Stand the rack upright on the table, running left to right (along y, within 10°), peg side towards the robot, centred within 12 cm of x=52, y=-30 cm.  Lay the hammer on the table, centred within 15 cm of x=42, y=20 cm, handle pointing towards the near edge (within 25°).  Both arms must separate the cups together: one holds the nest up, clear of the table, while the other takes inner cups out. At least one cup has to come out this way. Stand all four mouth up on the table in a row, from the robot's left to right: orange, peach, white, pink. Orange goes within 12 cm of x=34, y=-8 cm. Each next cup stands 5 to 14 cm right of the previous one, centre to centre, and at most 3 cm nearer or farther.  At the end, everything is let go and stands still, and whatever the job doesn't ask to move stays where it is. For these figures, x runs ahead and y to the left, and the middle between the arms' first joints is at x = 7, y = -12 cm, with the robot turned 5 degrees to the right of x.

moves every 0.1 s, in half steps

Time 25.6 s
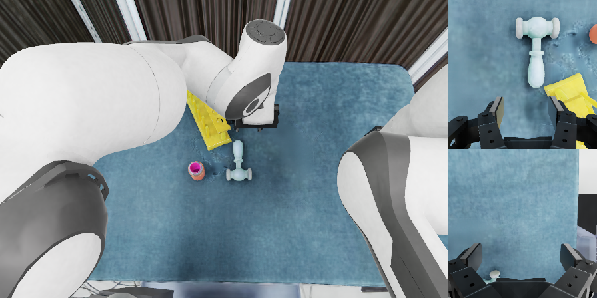C567 R563639293502600499490499400085e549553177 L510680343497600497400497497050e447558266

L459498424506504494500
L465496441506504494500
L471506458506504494500
L474514472507502496500
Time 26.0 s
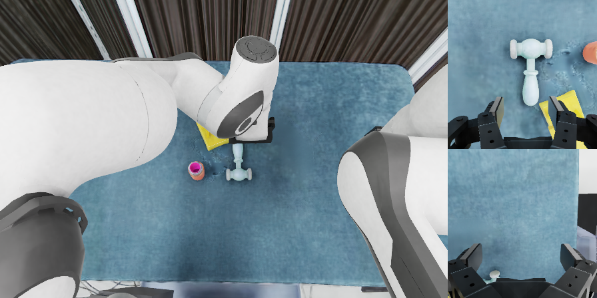C567 R563639293502600499490499400085e549553177 L508680336499600498400499498050e445554260

L477518480506502497500
L480520483506502497500
L481520488506502497500
L484520490506502497500
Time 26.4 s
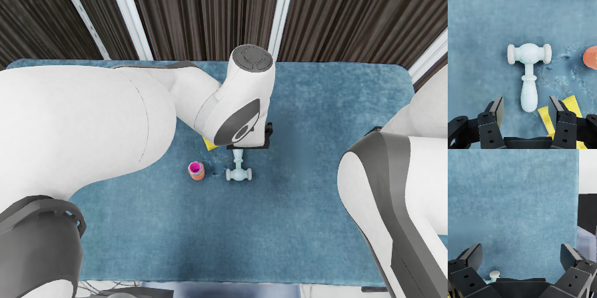C567 R563639293502600499490499400085e549553177 L507683334499600498400499498050e445554259

L484522493
L484520496
L486516497
L486514500
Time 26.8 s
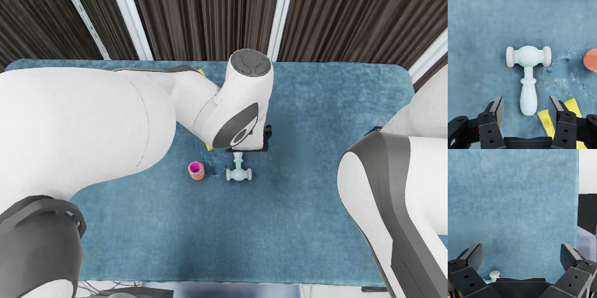C567 R563639293502600499490499400085e549553177 L507684333500600498400500498050e445554259

L487512502
L487512502
L487512502
L487510502
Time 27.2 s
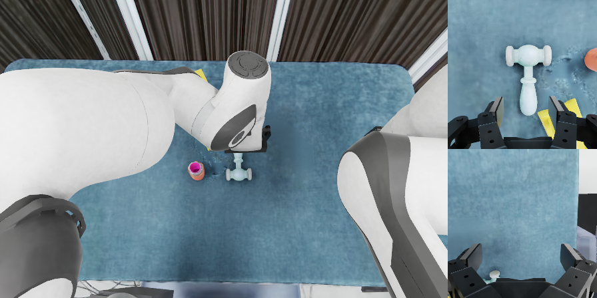C567 R563639293502600499490499400085e549553177 L506685333501600499400501498050e445554259

L489506500
L493502502
L497498503
L500496503
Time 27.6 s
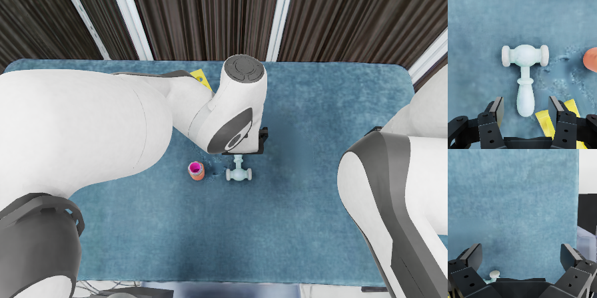C567 R563639293502600499490499400085e549553177 L505686333501600500400501499050e445554259

L501494501
L500494500
L501494499
L500494500
L500496500
L500496500
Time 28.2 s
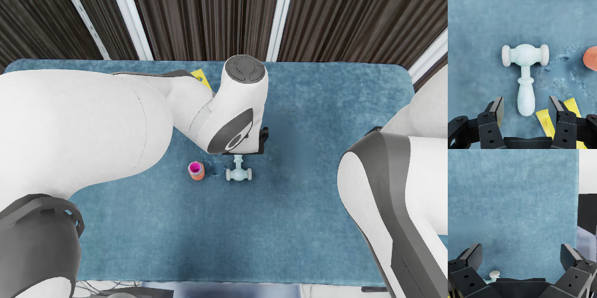C567 R563639293502600499490499400085e549553177 L505686333501600500400501499050e445554259

hold
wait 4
L499510499
L500522500
L500552500
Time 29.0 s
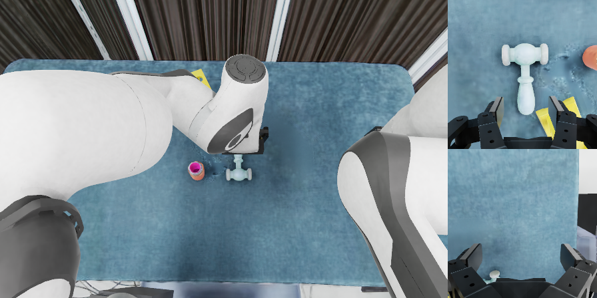C567 R563639293502600499490499400085e549553177 L505686333500600501400500500050e445554259

L501574501
L504576504
L506582506
L507576504
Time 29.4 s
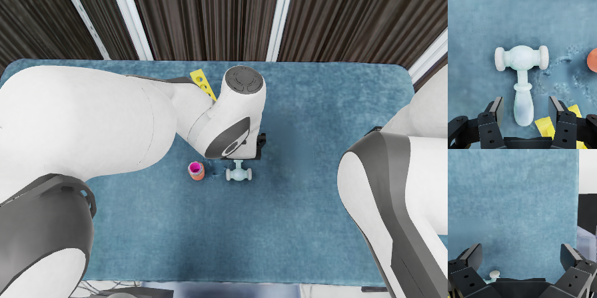C567 R563639293502600499490499400085e549553177 L504694332500600500400500500050e446557264

L509566506
L510556504
L511546506
L511540506
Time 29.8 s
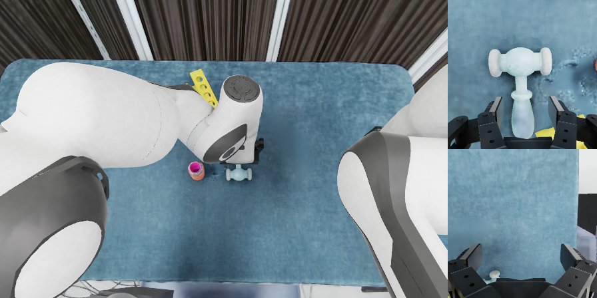C567 R563639293502600499490499400085e549553177 L504700332500600499400500500050e447559268

L510536507
L510536507
L510532507
L510534507
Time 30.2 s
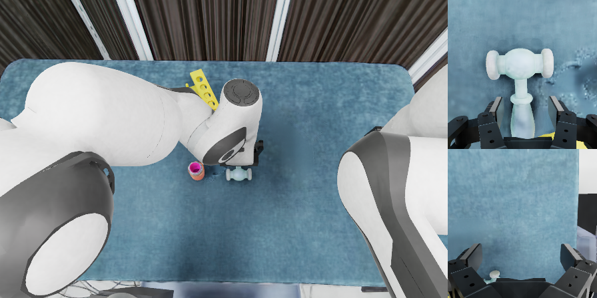C567 R563639293502600499490499400085e549553177 L504703332500600500400500500050e447561269

L511534508
L511530508
L511526508
L511522508
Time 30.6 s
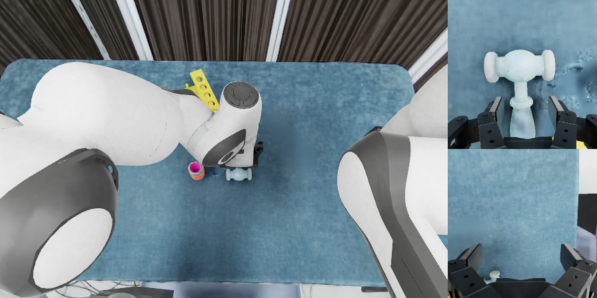C567 R563639293502600499490499400085e549553177 L504704332500600500400500500050e448562270

L511520511
L510518510
L509514508
L506508506
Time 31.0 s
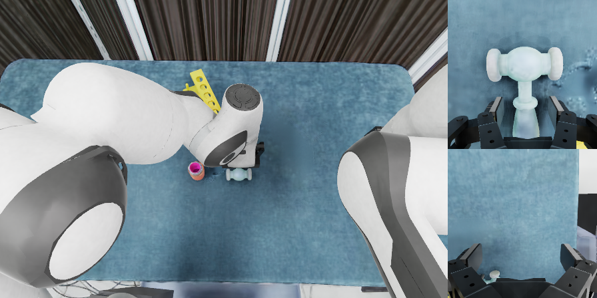C567 R563639293502600499490499400085e549553177 L505707333500600500400500499050e449563272

L501502504
hold
L497494500
L497494497
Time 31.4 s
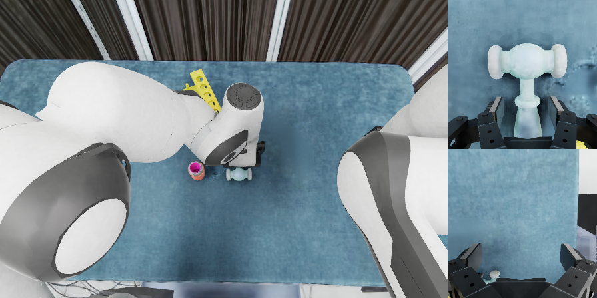C567 R563639293502600499490499400085e549553177 L505707333500600500400500499050e449564273

L497494497
L497496497
L497496497
L497496497
L497496497
L497496497
L497496497
L497496497
L497496497
L496496496
L497498494
L497500494
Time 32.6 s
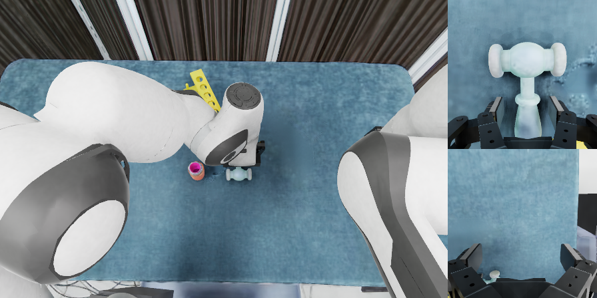C567 R563639293502600499490499400085e549553177 L505707333500600500400500499050e449563272

L497500494
L499500496
hold
hold
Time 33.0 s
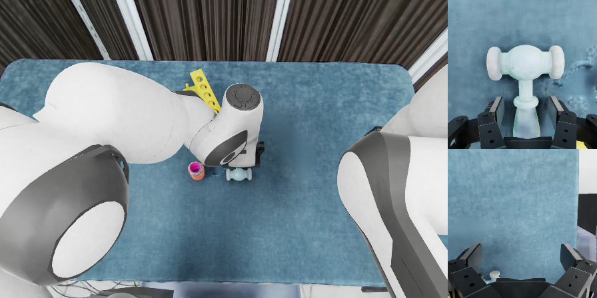C567 R563639293502600499490499400085e549553177 L505707333500600500400500499050e449563272

hold
hold
L500500500500498500460
L500500500500498500460
L500500500500498500460
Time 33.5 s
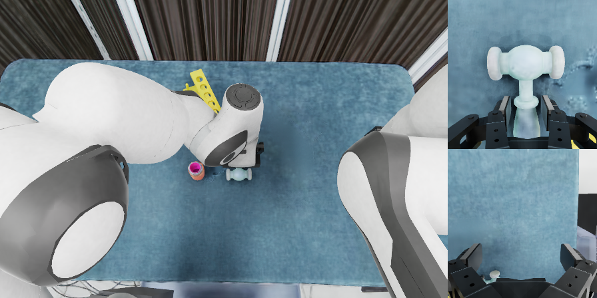C567 R563639293502600499490499400085e549553177 L505707333500600500400500499030e449563272

L500500500500500500465
L500500500500500500474
L500500500500500500474
L501488499500500500474
L503478500
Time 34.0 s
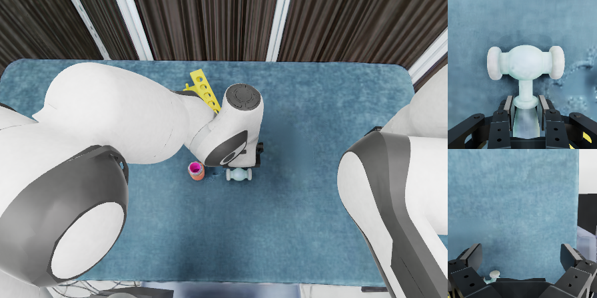C567 R563639293502600499490499400085e549553177 L505706333500600501400500499026e449563271

L506450497
L507424493
L507404490
L508394489
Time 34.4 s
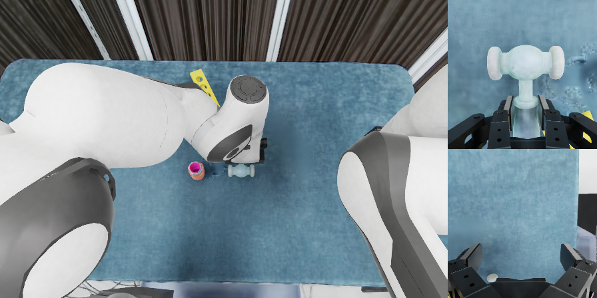C567 R563639293502600499490499400085e549553177 L507697333499600502400499499026e448559267

L508392486
L508396483
L497408480494498497490
L488420480494496497490
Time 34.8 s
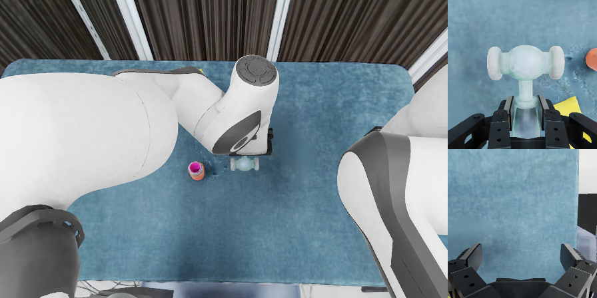C567 R563639293502600499490499400085e549553177 L507680332498600503400498496026e445553256

L470442479494482494490
L459462479494466494490
L447480479494456494490
L443492478496448496490
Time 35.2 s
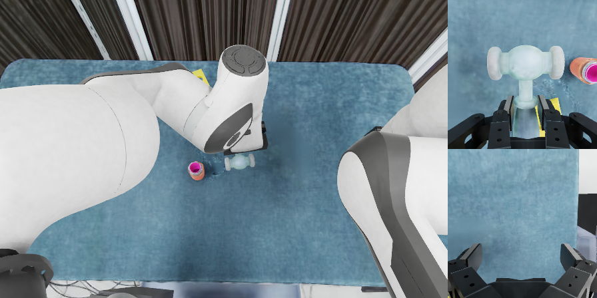C567 R563639293502600499490499400085e549553177 L501676330499600502402499481026e442550249

L443496478496444496490
L446498481497444494490
L447496482497444494490
L449496487500444494490
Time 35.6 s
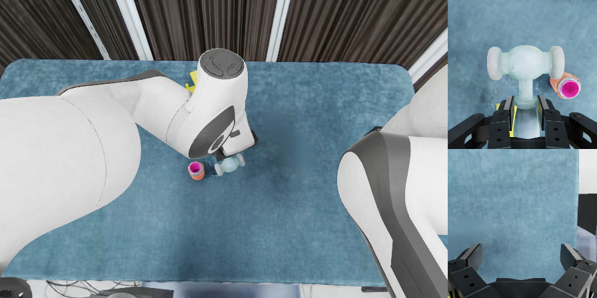C567 R563639293502600499490499400085e549553177 L492676328497600500411498454026e440548245

L449496487501442493490
L450496488501442493490
L450498488501442493490
L452498489501444493490
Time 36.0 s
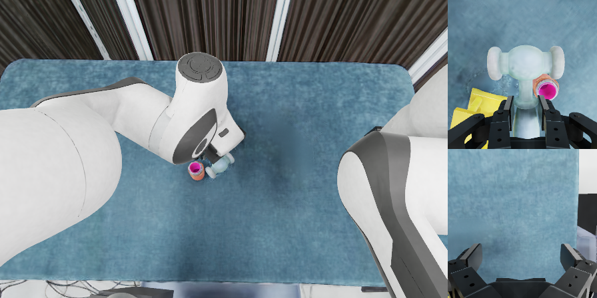C567 R563639293502600499490499400085e549553177 L483677326497600500428497431026e439547241

L452500489503444491490
L453502491503442491490
L452504489503442491490
L452506489503442491490
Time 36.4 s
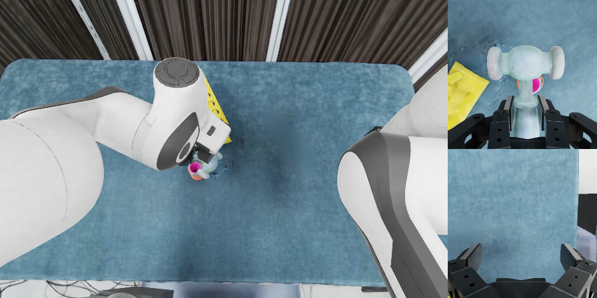C567 R563639293502600499490499400085e549553177 L474678324497600499451498413026e437546237

L453506491504444493490
L452508492503444494490
L453508494503442494490
L453508494504442493490
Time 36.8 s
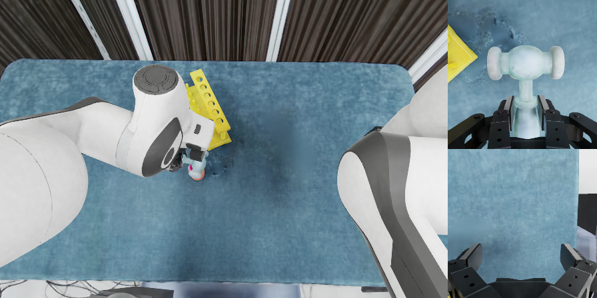C567 R563639293502600499490499400085e549553177 L466680322496600499478498403026e436546235

L455510495504442493490
L453512494504444493490
L453512494503444491490
L453512494504442493490
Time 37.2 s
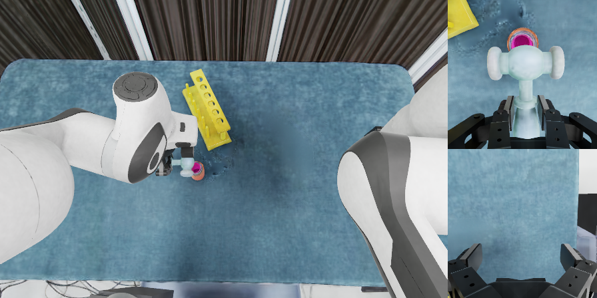C567 R563639293502600499490499400085e549553177 L457682320497600499506499400026e435545234

L455510495504442493490
L455510495504442493490
L455510495504444493490
L453510496504444493490
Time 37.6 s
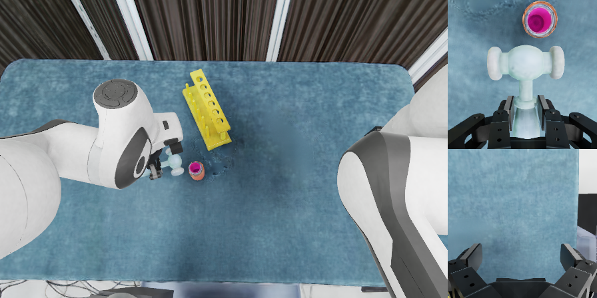C567 R563639293502600499490499400085e549553177 L449685319497600499534500406026e434545234

L453512496504442496490
L452512498504442496490
L452512498504442496490
L449512498504444496490
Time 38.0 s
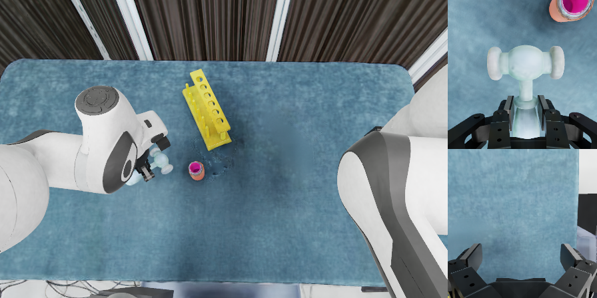C567 R563639293502600499490499400085e549553177 L441688317497600498560500420026e433545234

L449514498504444496490
L449514498504444496490
L450514499504442496490
L449516501504442496490
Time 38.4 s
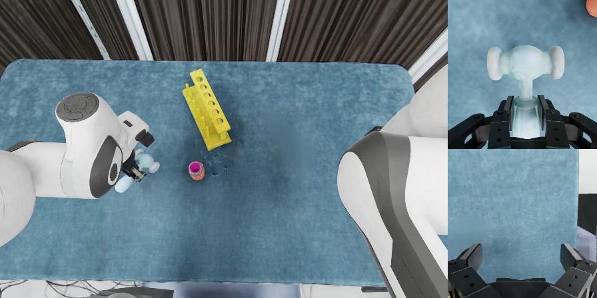C567 R563639293502600499490499400085e549553177 L433690315498600498581501441026e432545234

L449518501504442496490
L449520501504444496490
L449522501504444496490
L448524502504444496490
